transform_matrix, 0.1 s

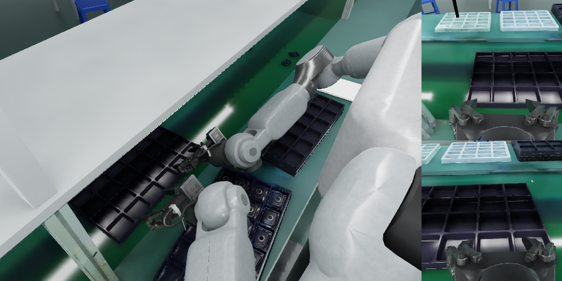R 530 -38 41, 77 0 -64, 0 -100 0, 88. L 431 195 147, 77 0 -64, 1 -100 0, 89. Camera 74 453 826, 39 -57 -72, -83 -56 0
right matrix: 0.642 0.002 0.767 0.530 0.002 -1.000 0.001 -0.038 0.767 0.001 -0.642 0.041; gripper: 0.088
left matrix: 0.643 0.005 0.766 0.431 0.004 -1.000 0.004 0.195 0.766 0.001 -0.643 0.147; gripper: 0.089

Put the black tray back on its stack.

right matrix: 0.640 0.001 0.768 0.530 0.001 -1.000 0.001 -0.035 0.768 0.001 -0.640 0.042; gripper: 0.089
left matrix: 0.643 0.003 0.766 0.425 0.005 -1.000 0.000 0.206 0.766 0.003 -0.643 0.153
